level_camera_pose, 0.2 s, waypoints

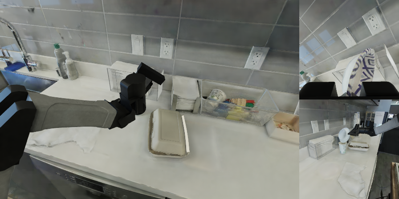R -66 350 548, -4 0 100, 83 55 4, 9. Camera 564, 1 62 79, 100 -2 0
R484587387496500600583555504009

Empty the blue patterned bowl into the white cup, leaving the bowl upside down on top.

R484589385495493600577563508006
